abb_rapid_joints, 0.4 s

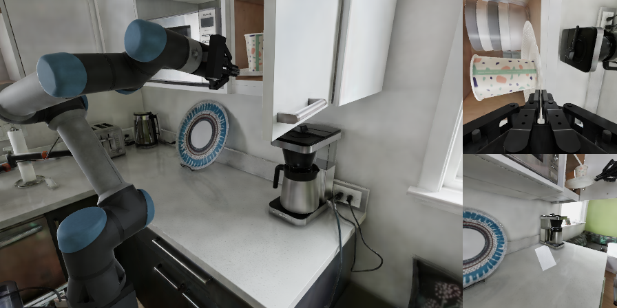R joints -261 -128 115 -106 -17 30, 404 -184 592, 97 0 -26, -26 0 -97, 3. Camera -190 -679 636, 71 61 -35, 64 -76 -3
MoveAbsJ [-261.2,-127.7,114.6,-105.9,-17.1,30.1], vmax, fine, tool0;
g_MoveTo 2.7;

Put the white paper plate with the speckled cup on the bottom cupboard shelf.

MoveAbsJ [-255.5,-122.3,116.4,-126.1,-20.4,44.4], vmax, fine, tool0;
g_MoveTo 0.0;
